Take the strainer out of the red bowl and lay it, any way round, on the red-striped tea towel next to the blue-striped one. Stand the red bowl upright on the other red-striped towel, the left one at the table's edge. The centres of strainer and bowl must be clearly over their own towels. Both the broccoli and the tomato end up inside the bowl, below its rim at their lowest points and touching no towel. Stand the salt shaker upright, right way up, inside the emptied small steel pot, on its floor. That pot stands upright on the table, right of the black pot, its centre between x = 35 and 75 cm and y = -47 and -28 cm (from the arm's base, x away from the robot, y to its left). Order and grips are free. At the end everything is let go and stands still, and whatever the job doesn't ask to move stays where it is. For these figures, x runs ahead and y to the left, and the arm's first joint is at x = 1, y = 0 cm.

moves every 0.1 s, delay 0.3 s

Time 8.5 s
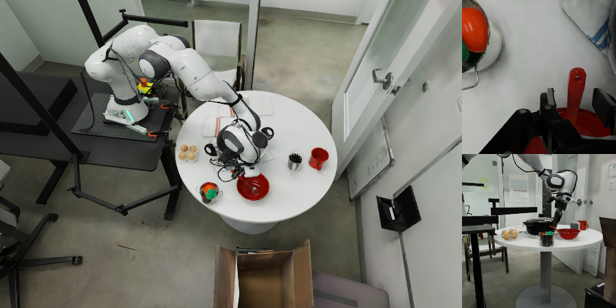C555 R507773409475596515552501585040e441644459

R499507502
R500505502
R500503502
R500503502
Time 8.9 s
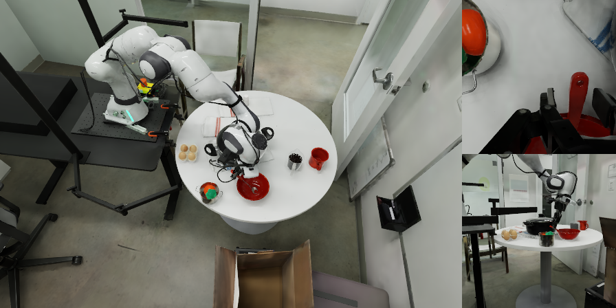C555 R506775410474595515552501585040e441645459

R499502502
R498500501
R498498501
R498496500
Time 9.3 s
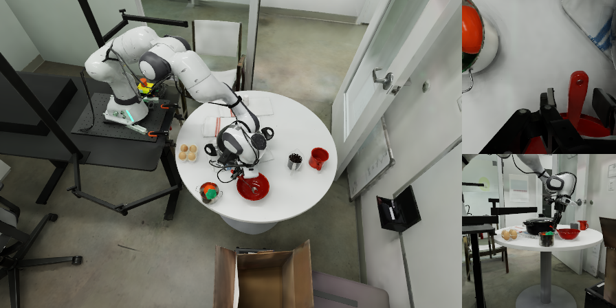C555 R507776410475596515552500585040e441646459

R498496500
R498496500
R498497500
hold
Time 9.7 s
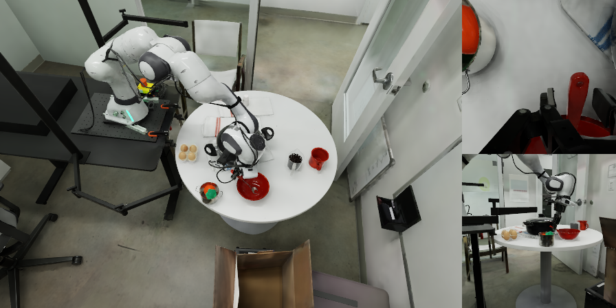C555 R507777410477596515552499585040e441645459

hold
hold
hold
hold
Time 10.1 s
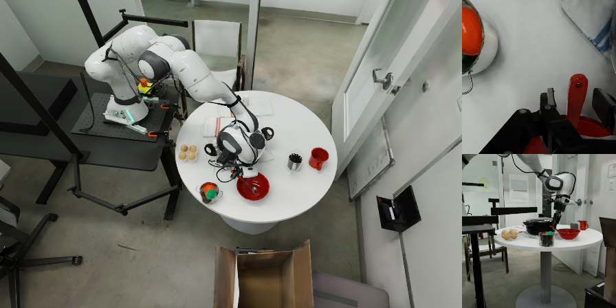C555 R506775410476596515552500586040e440644459

R501501499500501500460
R501501499500501500460
R501501499500501500464
R501501500500500500474
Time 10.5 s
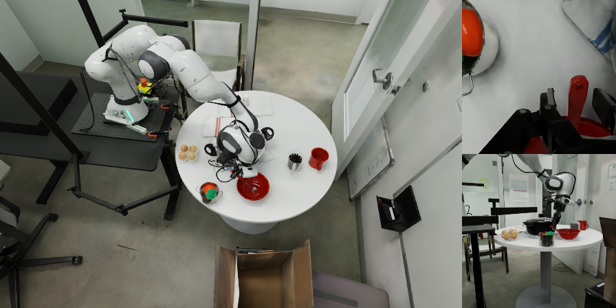C555 R506776410476596515552500585040e440644459

R501501500500500500483
R501501500500500500486
R501501500500500500486
R501501499500500500486
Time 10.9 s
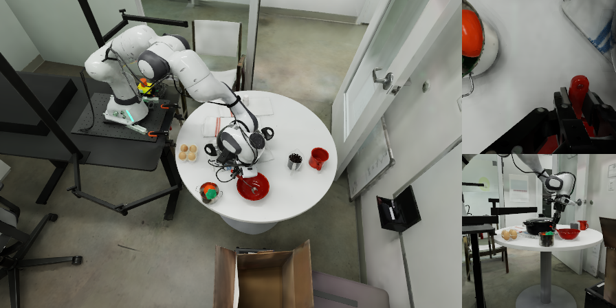C555 R506776410476596515553500585015e440644459

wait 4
R501489499
R501477499
R501459499
R499444500
R496439502
R492441504
R489460505
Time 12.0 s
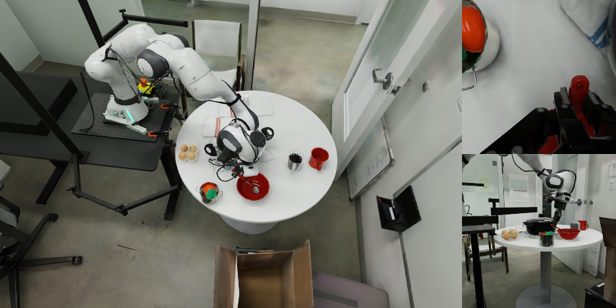C555 R508771409477596514552500585015e440642459

R487478506
R487491505
R487498505
R489498504
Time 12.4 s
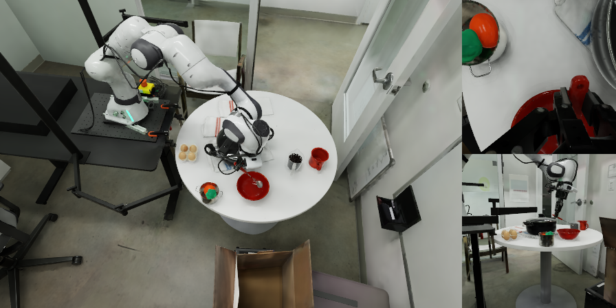C555 R510757409478597514552499585015e437635461

R491496503
R492495503
R495494502
R497495502
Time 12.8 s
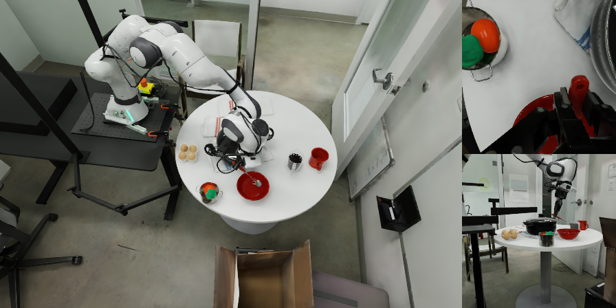C555 R508756410477596515553499585015e436633461

R499497501
hold
hold
R500502500
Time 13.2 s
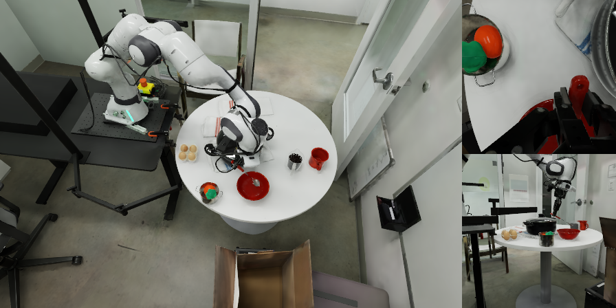C555 R506754410476596515553500585015e436632461

R501502499
R501502499
R501501499
R502501499
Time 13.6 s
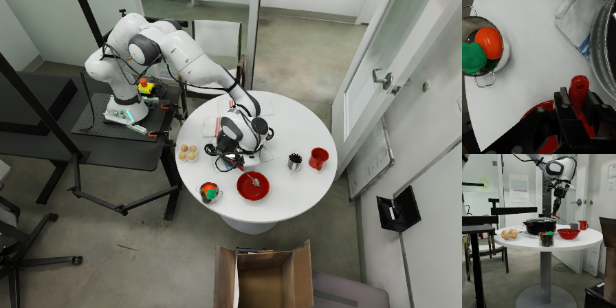C555 R506754410476596515552500585015e435631462

R502501499
R502501499
R502501499
R502501499
R502501499
R502501499
R502501499
R502501499
R503488507499501498490
R503474515498502496490
R505462533496503494490
R503455551495504493490
R499460561496504494490
R495469564497503495490
R492478560497503495490
R489487541498502496490
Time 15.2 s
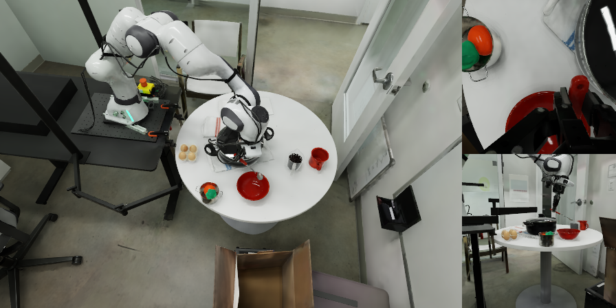C555 R510746417481597511555501584015e433625467

R489492538498502496490
R491493539499502496490
R494493546498502496490
R496493553498502496490
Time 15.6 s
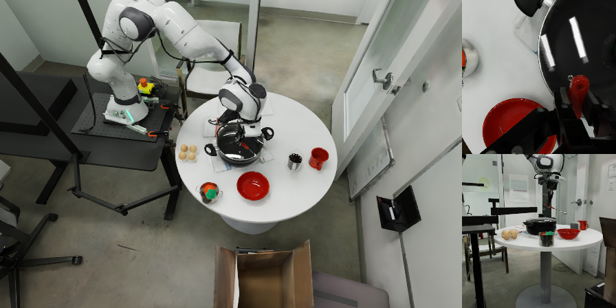C555 R512740433485598508556502583015e429615476

R497493556498502496490
R496494555498502496490
R494494538498502497490
R494495536498502497490
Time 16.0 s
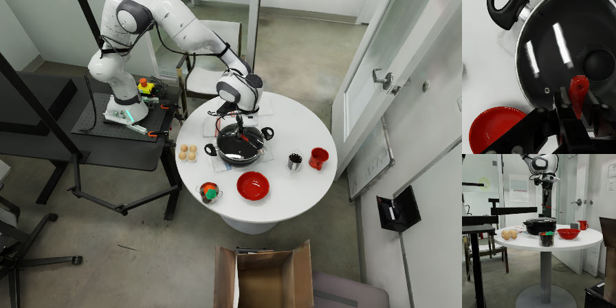C555 R512739445488599507558501582015e426611480

R494495537497502496490
R496495543497502496490
R495495535497501497490
R495495537497501497490
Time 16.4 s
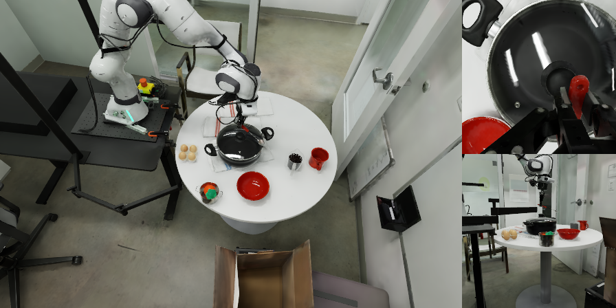C555 R513739458490599506559501581015e424608485

R495495539497501496490
R496496544497502496490
R495496534498501497490
R495498535498501497490
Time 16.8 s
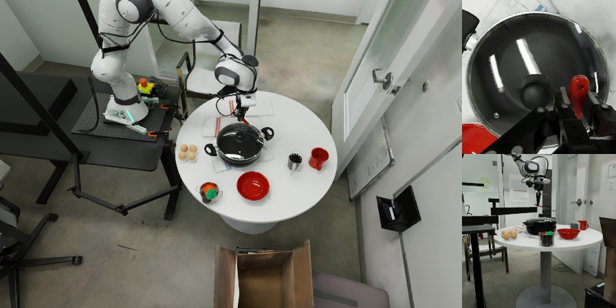C555 R514739469493600504560501580015e423607489

R496501536498502496490
R497503541497502496490
R497509546497502495490
R497513547496502495490
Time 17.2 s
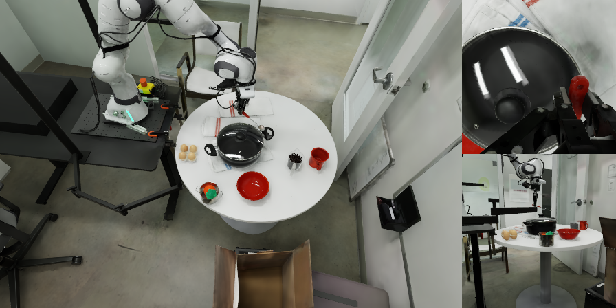C555 R515739480496600502562501579015e422606493

R497517546496502495490
R498525540496502495490
R499532535496502495490
R500537531496503495490
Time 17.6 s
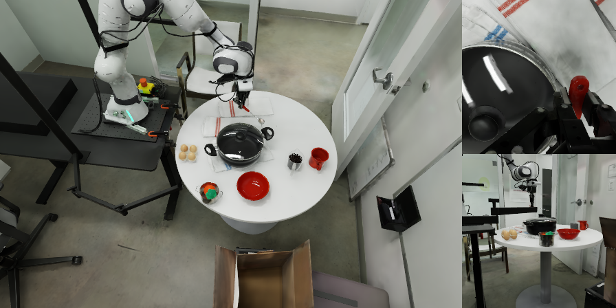C555 R516742492499600499563501577015e422606497

R501542523496503495490
R501545517496503495490
R501547513496502495490
R501549508496502495490
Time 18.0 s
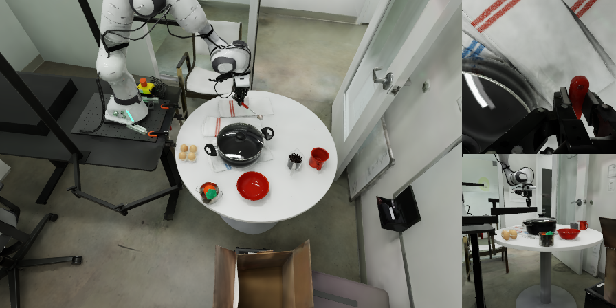C555 R516751506504600495565501576015e426609504

R502550506497502496490
R503538503497501497490
R504535501498501498490
R506532500
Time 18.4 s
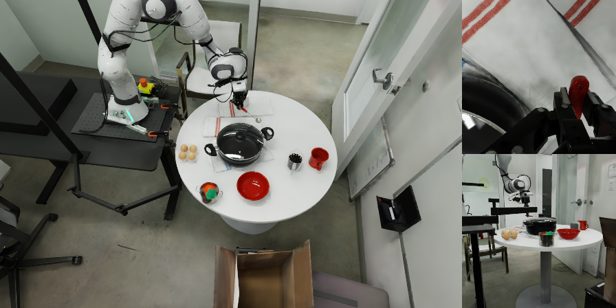C555 R516763510508599492567500574015e432615509

R506522499
R505523499
R504523499
R504523500
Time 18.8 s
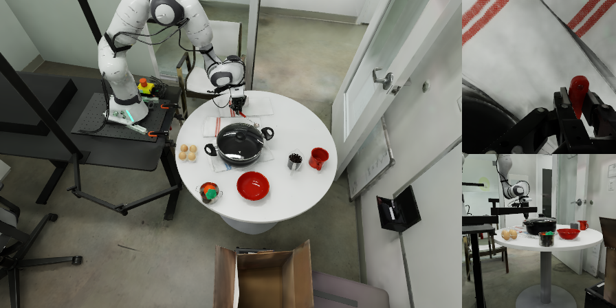C555 R515775511509599491568500573015e437623512

R504518500
R504516500
R504513501
R504512501
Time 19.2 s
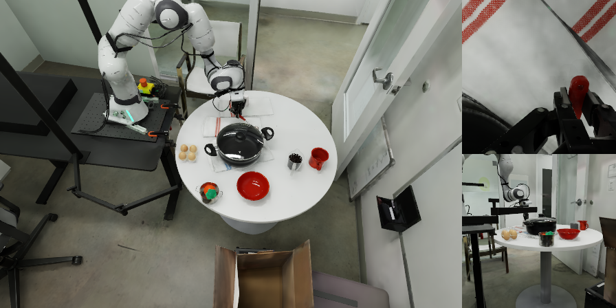C555 R515781511509599490568501573015e440627513

R503512501
R503512501
R502512501
R503511501
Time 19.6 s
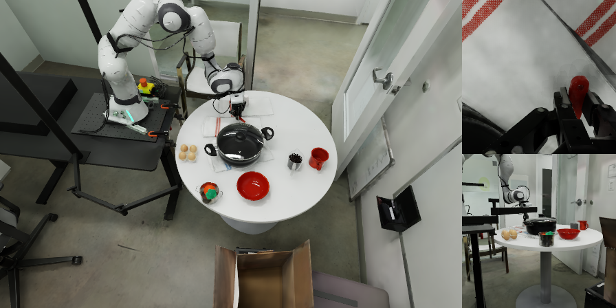C555 R515785511509599490568501573015e442630514

R503509501
R503506502
R503503502
R503502502
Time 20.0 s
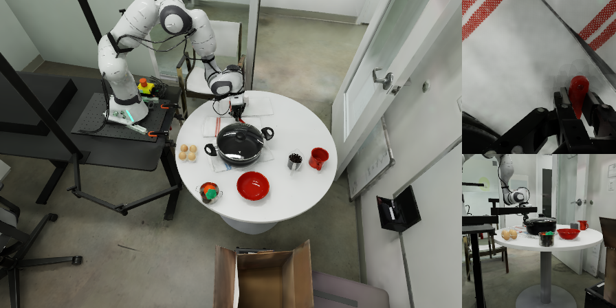C555 R515788511509599490568501573015e443633514

R503501502
R502501501
R502502501
R501502500
hold
